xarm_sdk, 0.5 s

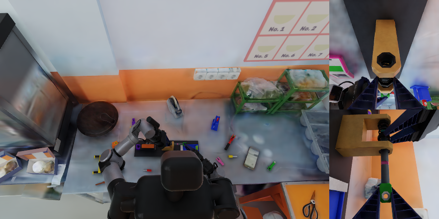R 365 -120 95, 74 67 0, 0 0 100, 18. L 375 -10 103, -3 -46 -89, 100 -6 0, 26. Camera -100 49 1320, 53 -3 -85, -5 -100 1
right.set_servo_cartesian([364.7, -119.9, 95.0, 90.0, -0.1, 132.2])
right.set_gripper_position(149)
left.set_servo_cartesian([374.5, -10.1, 103.5, -179.9, 27.6, 86.8])
left.set_gripper_position(210)

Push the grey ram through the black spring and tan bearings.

right.set_servo_cartesian([365.4, -105.2, 95.8, 89.9, -0.1, 132.0])
right.set_gripper_position(0)
left.set_servo_cartesian([374.5, -9.8, 103.5, -179.9, 27.6, 86.9])
left.set_gripper_position(0)
